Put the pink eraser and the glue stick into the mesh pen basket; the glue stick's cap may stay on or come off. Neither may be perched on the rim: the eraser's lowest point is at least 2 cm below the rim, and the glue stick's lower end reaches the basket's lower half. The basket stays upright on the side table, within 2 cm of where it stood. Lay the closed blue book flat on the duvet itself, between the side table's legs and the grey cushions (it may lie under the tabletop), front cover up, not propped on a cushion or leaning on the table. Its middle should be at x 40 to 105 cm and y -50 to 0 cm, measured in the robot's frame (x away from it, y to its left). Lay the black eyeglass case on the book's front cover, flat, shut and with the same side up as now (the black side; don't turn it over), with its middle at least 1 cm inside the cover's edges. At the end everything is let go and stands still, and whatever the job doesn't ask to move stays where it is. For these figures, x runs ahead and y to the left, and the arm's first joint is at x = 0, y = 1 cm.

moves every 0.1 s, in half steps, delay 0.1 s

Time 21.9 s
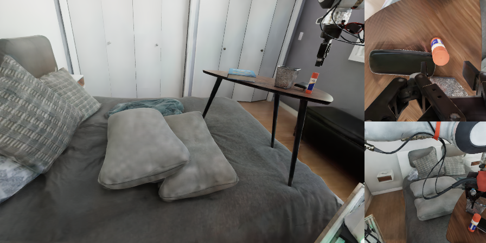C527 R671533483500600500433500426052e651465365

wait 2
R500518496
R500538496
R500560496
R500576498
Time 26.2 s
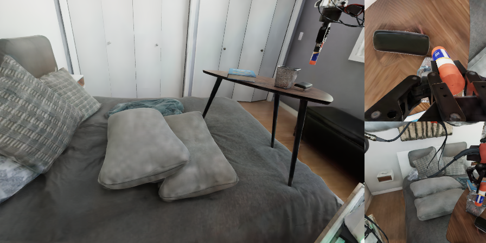C527 R663517487500600502436502423027e648466367

R429506569494508501490
R430504567496508498490
R432504567496508498490
R449528557496508496490
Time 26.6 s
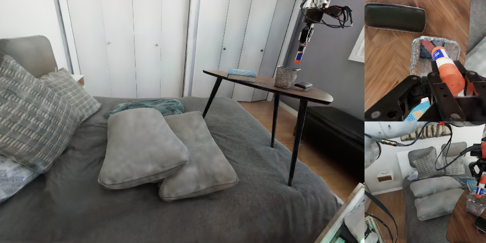C527 R649518496499600501436500423027e646473378

R467554548496510496490
R491580531498510496490
R508592519498510496490
R515590509499510494490
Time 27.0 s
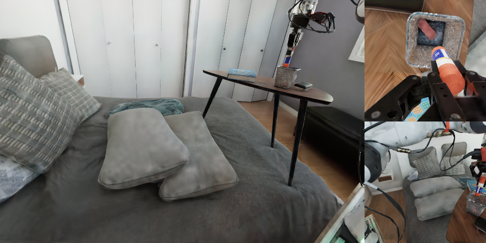C527 R641526502498600501436499423027e643480385

R516582496497508494490
R515570490497508494490
R517560486497508494490
R519550484499508494490
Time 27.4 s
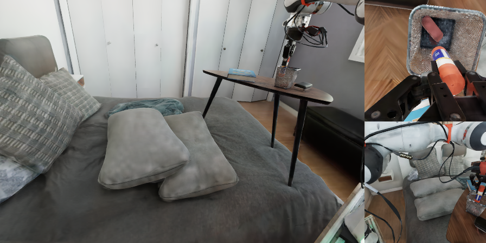C527 R641539505498600500436499423027e643480385

R518544482499508494490
R518528482500508496490
R516512482498508496490
R517502484500508496490
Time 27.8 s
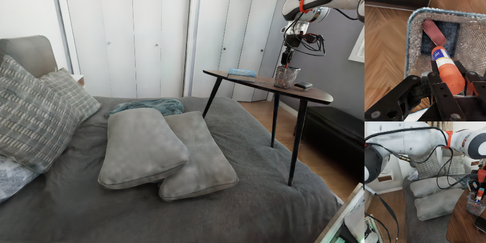C527 R641546504498600500436499423027e644479384

R515496486500508496490
R513496487500508496514
R513496487500508496510
R511498491500506496510
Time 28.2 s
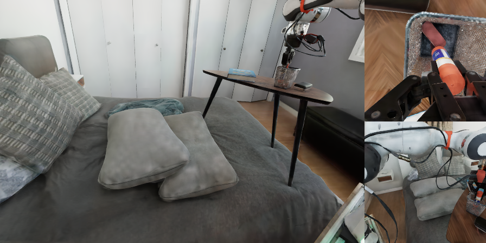C527 R642546504498600500435499424030e644478383

R509500493
R504502498
hold
hold
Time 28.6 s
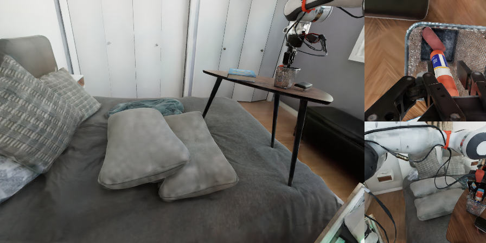C527 R643545502500600500433500426037e644477382

hold
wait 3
R500480502
R500460502
R500432502
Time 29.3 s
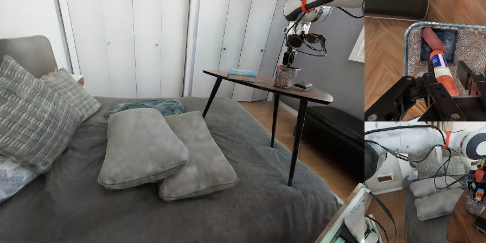C527 R643545502500600501433500426037e644477382

R500412498
R490402497496498500509
R481402496496498500509
R440430498496498500516
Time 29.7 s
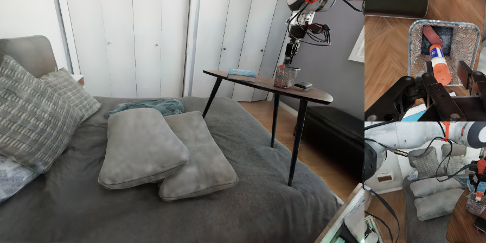C527 R643533502500600501433501426042e644477382

R400464502496500498508
R372496503496500498514
R361512502496500498508
R379516500496498498512
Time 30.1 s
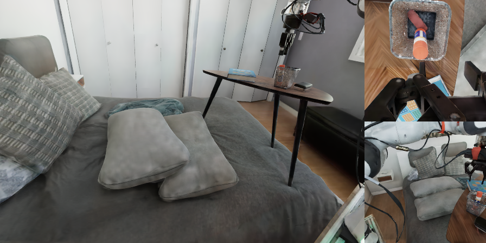C527 R630526501499600501433501426059e640478383

R401512500498500498505
R430508501498500498506
R448506503
R471504507
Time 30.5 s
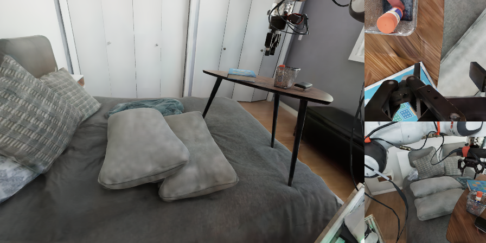C527 R615527500500600501433500425069e635479383

R485502508
R493502507
R495502507
R494502505
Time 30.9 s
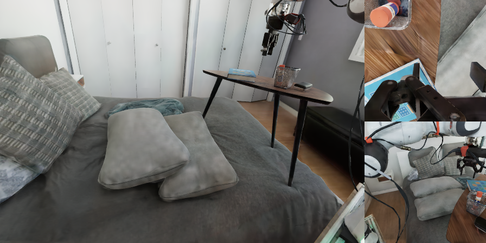C527 R612528500500600501433500426070e634479384

R494502505
R494502503
R496500502
hold
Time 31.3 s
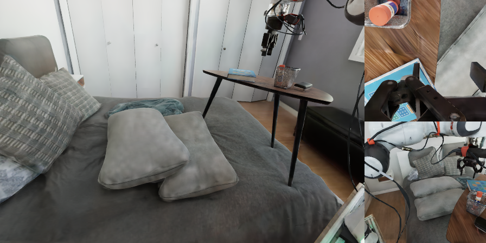C527 R612528500500600500433500425070e634481385

hold
hold
hold
hold
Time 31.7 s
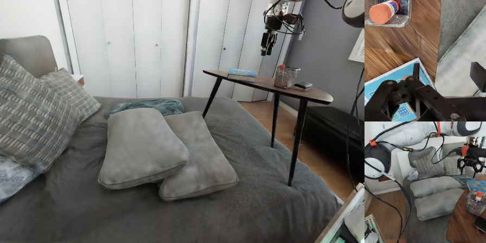C527 R612528501500600500433500426070e633482385

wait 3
R490506501506500495500
R482510506511500489500
R465520512524500478500
R451528513535502468500
R439534510544502459492
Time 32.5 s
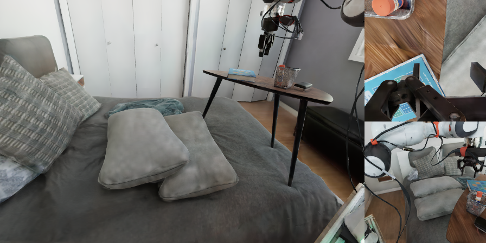C527 R609530504507600507433510426070e630481384

R432536505550502455492
R430540503553500450490
R432542503555500450500
R432546505555500450493
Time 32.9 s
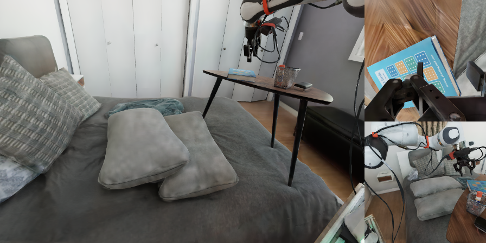C527 R597534509532590531439544434059e622476377

R431548509556500452500
R429550515556498454494
R426556523558498454500
R428560527558498452504
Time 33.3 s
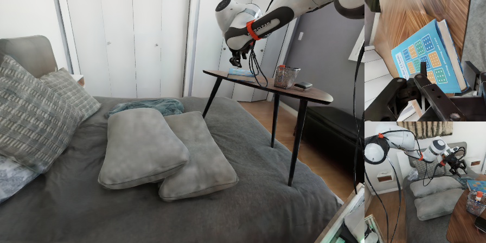C527 R585540511554565554456576453052e611478374

R433564529556498452506
R440564528554500452513
R445560532554502452508
R457556534546502459511
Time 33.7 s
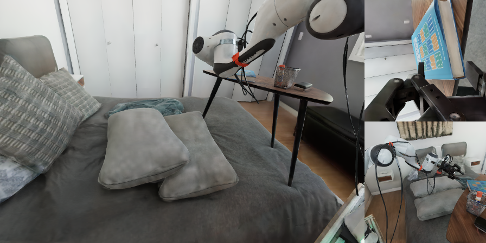C527 R575549513566531568479595477062e597489375

R470558537539500466500
R486554540524500480500
R500550538513500491500
R507532529506500497500
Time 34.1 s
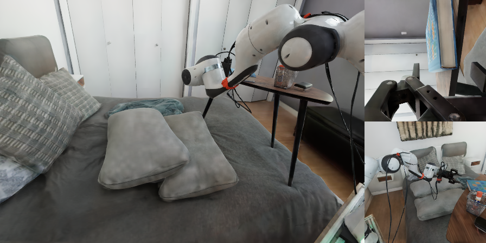C527 R570557516569507572495600495070e588504377

R506518521
R505510514
R507510509
R509514507
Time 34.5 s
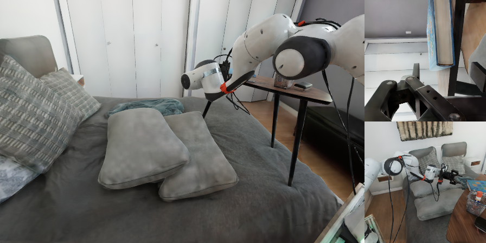C527 R570558519569504572497600498070e587509379

R511518507
R509518505
R504514504
R498510502
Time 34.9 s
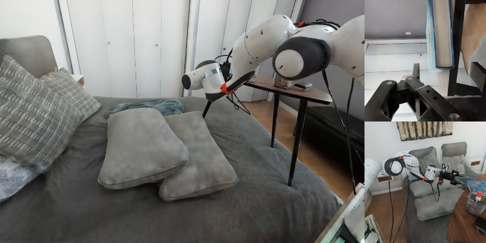C527 R572560519570504571497600498070e587510380

R496504502
R496500500
hold
hold
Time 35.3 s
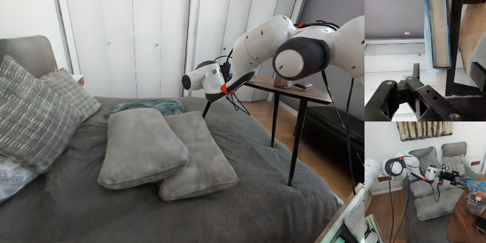C527 R571560519570505571496600497070e587510380

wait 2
R516502515500500500494
R531502529500500500494
R540502538500500500491
R542502542
R536502539500500498492
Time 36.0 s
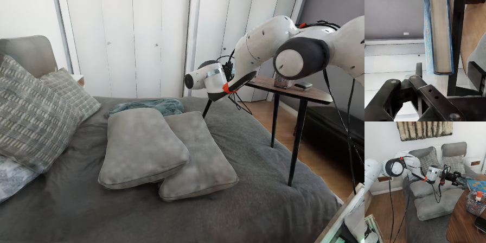C527 R575561523570506571495600497062e589510382

R530502535
R514502523
R503500514
R497498508
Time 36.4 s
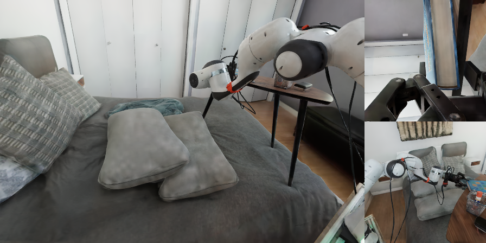C527 R581561527570506571494600497055e591511384

R494496505
R494496503500498496460
R496498500500500496460
R498498498500500498460
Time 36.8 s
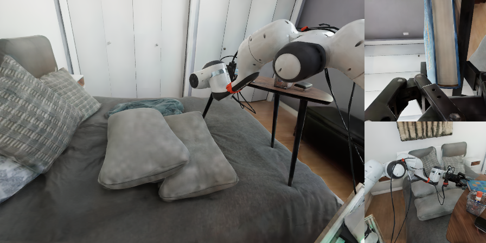C527 R580561528570505572496600497048e591512385

R500500498500500500460
R502500498500502500467
R502500498500502502468
R502500498500502502468
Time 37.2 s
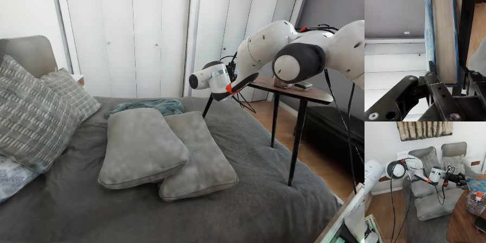C527 R580561528569504572497600497032e591513385

hold
R502498498
R502498498
R502500498
R493498487
R484498478
R473498467
R466496457
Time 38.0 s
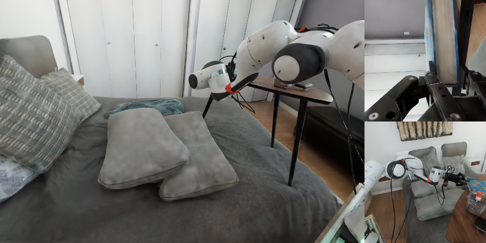C527 R579561528570505572496600497032e590513384

R463496455
R465496455
R478496462
R491498471
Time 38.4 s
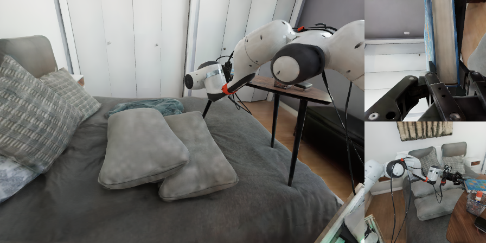C527 R574561524570505572496600497032e588513382

R500498478
R504498481
R504498481
R504498481
R504498481
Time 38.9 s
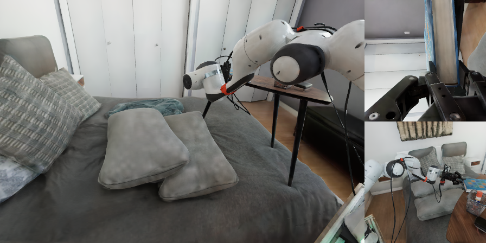C527 R572561523570505572496600497032e587513381

R504498483
R505498489
R504498496
hold
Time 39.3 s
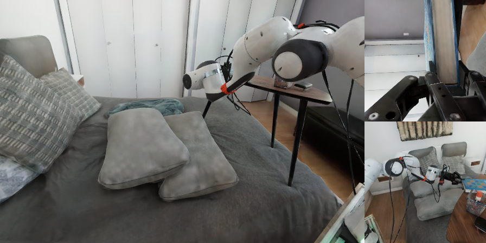C527 R573561520570505571496600497032e587510380

R500498504
R499498506
R499498506
R499498506
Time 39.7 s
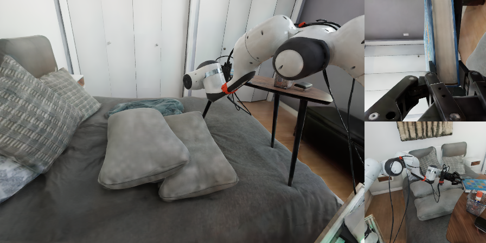C527 R573561520570505571496600496032e587510380

R499498506502498500526
R499498506502498500526
R499498506502498500526
R500504504500500500518
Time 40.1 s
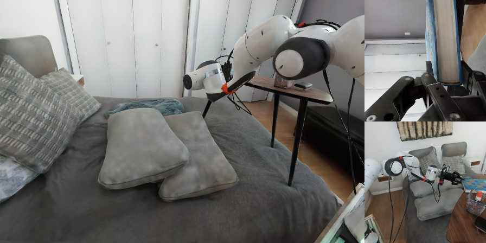C527 R573560520570504571496600498044e587510380

R502508504498500500509
R502508504
R502508504
R500508502
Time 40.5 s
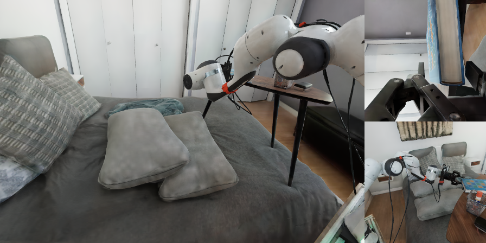C527 R573559520570504572497600498058e588509380

R498508502
R498508502
R498508502
R498506502
R508504503498492500500
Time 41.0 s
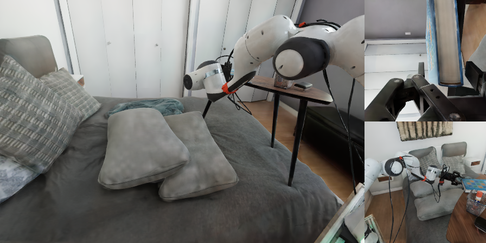C527 R573560520570504571497600498058e588509380

R516502502500482502500
R532500501500472502500
R548492495502464502500
R557488486502460502500
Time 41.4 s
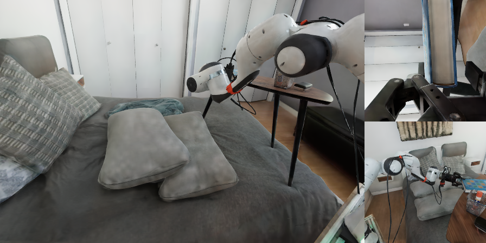C527 R574562523563504578497600497058e589506380

R560488476500458502500
R551488469498464504500
R543490464498472504500
R527488465498484504500
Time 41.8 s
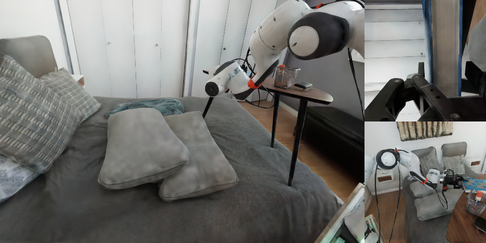C527 R581562525546503589497600498058e593495377

R513488471500490502500
R504486478
R500486484
R503484488502498502460
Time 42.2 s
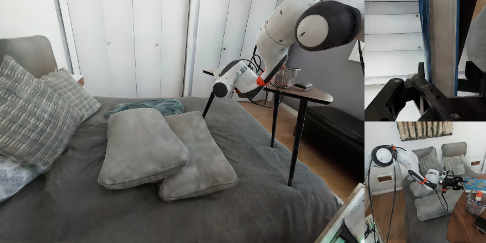C527 R583563522542505591497600496058e595491375

R505482491502498502460
R505482493502498502460
R503488494500498500460
R504496496500500500465
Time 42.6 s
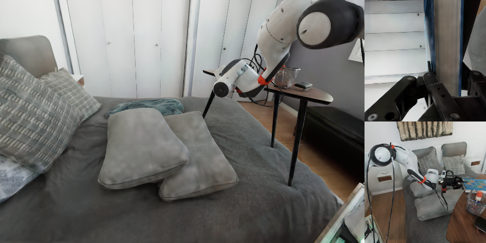C527 R583561521541504591496600497034e595489374

R502500498500500500468
R500500500500500500468
R500500500500500500468
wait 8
R493482487
R487466473
R475450450
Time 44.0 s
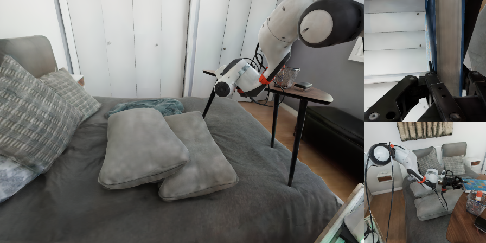C527 R583561520541504591496600497032e596488372

R465434433
R450432404502506498490
R444432383504512496490
R436440362503516494490
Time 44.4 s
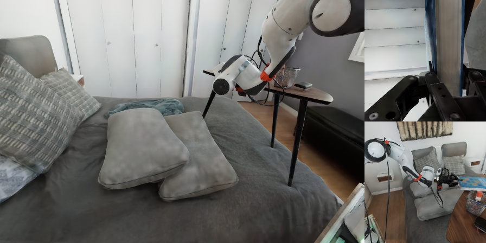C527 R576557511539507592494600495032e596482366

R431448350501518492490
R433454348501518492490
R437456350501518492490
R447472351501518492490
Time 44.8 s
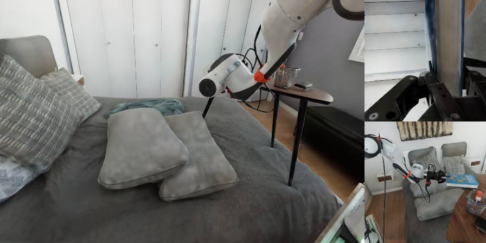C527 R563554488543507590494600495032e595476356

R455486352501520492490
R478518358501522492490
R497546366501522492490
R525578391503522492490
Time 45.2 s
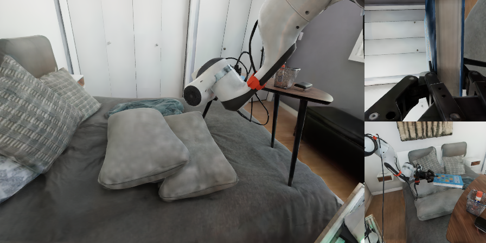C527 R554558465548508587495600494032e592475348

R548600413505524493490
R568616437507524493490
R578622452509522493490
R587620463510518495490
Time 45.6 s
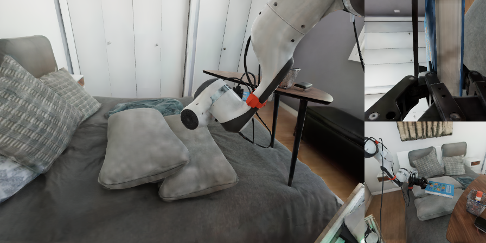C527 R560576450554510583495599491032e587478346

R593616469510516495490
R602612478504502500490
R609610487498490502490
R621602500494480505490
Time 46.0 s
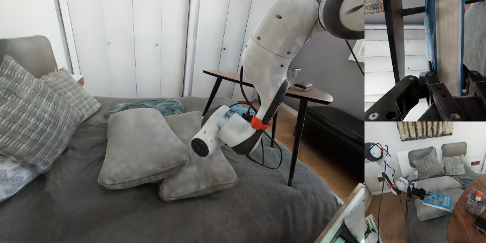C527 R573597443556510582495600491032e581486348

R630590513494474505490
R631588519494474505490
R627592522494472505490
R605600522490476505490
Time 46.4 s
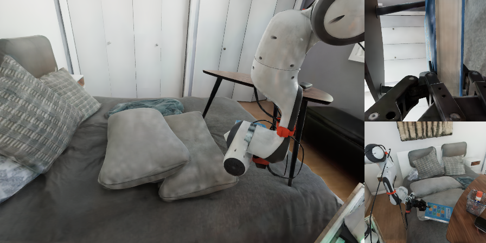C527 R592615442544518588494598483032e581489352

R585606522488476503490
R557610524486480499490
R537614528486482497490
R521606532490488497490
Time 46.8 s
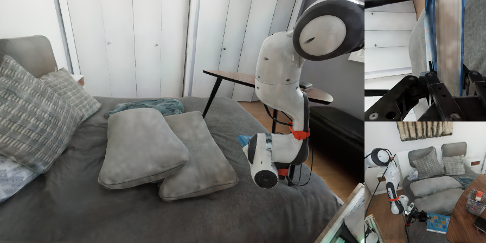C527 R605632440532529590494596471032e579496359

R512598537494490497490
R504588540
R500582538
R500572536506500499490
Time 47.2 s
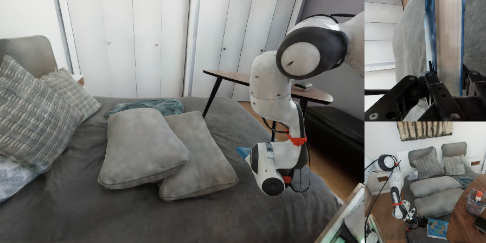C527 R608647440527536589497593463032e576506364

R499564534508502501490
R499540534508502501490
R501520534510502499490
R503504534510502499490
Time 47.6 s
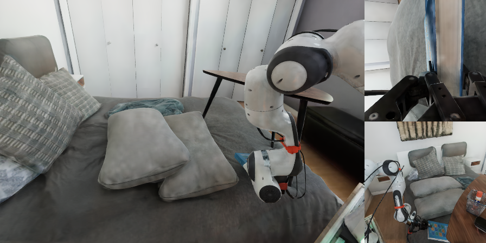C527 R608656440527537589497593462032e574515366

R503496532510502499490
R505492532510502499490
R505492530510502499490
R507492527510502499490
